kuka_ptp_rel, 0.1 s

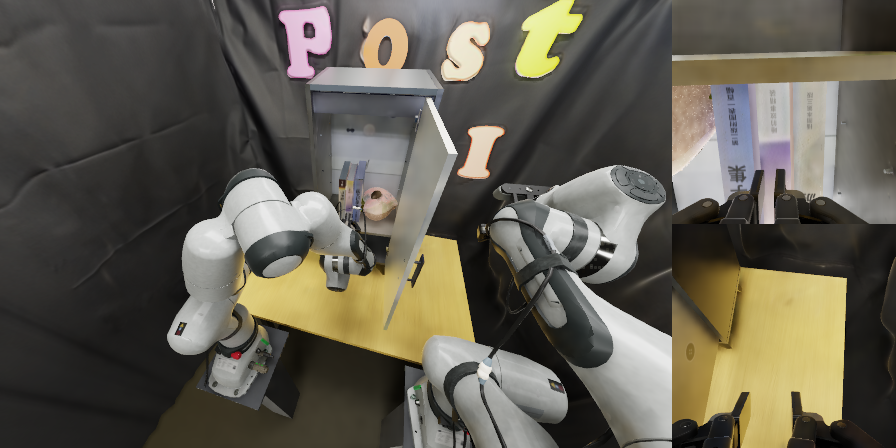R joints -3 -65 -9 -158 1 122 -16, 347 -377 585, 50 8 -86, 13 -99 -2, 34. L joints -85 23 40 -144 124 104 7, 548 84 402, 99 10 13, -11 99 2, 12. Camera -192 -57 1061, 70 19 -69, 25 -97 0

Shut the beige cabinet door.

R: PTP_REL {A1 0.98, A2 -0.81, A3 -0.77, A4 -0.04, A5 0.25, A6 -0.17, A7 -1.06}
R: GRIP(0.3)
L: PTP_REL {A1 -0.60, A2 -0.32, A3 -0.65, A4 -1.03, A5 -1.77, A6 -1.33, A7 -0.17}
L: GRIP(11.8)
